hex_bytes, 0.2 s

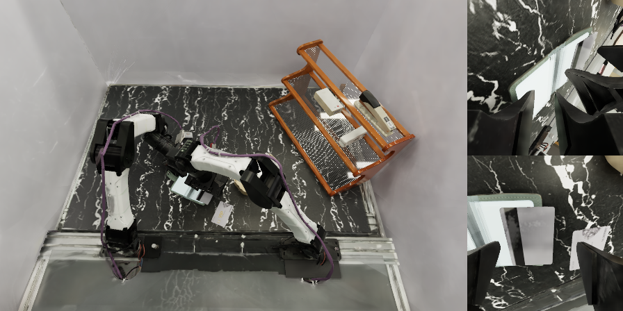R -85 898 378, 26 95 14, 88 -18 -44, 91. L -188 904 457, 71 62 -33, 58 -78 -23, 22. Camera 931, 1 86 51, 100 -1 0

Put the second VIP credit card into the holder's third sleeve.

8188187D28D78736B60028077FE7FE800800800C34
